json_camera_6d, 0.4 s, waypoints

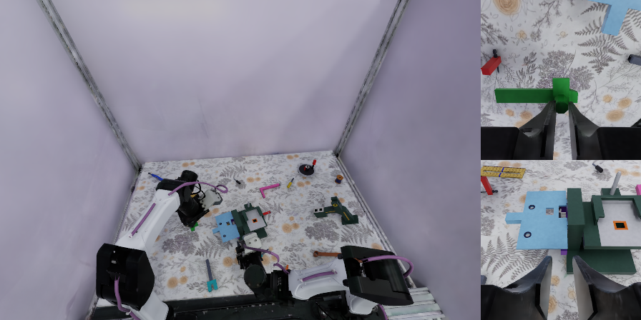R 5 299 758, -35 -57 74, 93 -28 23, 24. L -186 242 809, 21 56 80, 50 64 -58, 13. Camera 879, -2 -70 -72
{"right": {"position": [0.005, 0.299, 0.758], "rotation": [-0.073, -0.775, -0.628, 0.933, -0.276, 0.232], "gripper": 0.024}, "left": {"position": [-0.186, 0.242, 0.809], "rotation": [0.839, -0.524, 0.148, 0.502, 0.638, -0.584], "gripper": 0.013}}

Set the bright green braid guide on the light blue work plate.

{"right": {"position": [0.005, 0.299, 0.758], "rotation": [-0.071, -0.774, -0.629, 0.933, -0.274, 0.233], "gripper": 0.024}, "left": {"position": [-0.067, 0.242, 0.766], "rotation": [0.807, -0.573, -0.145, 0.354, 0.665, -0.657], "gripper": 0.000}}
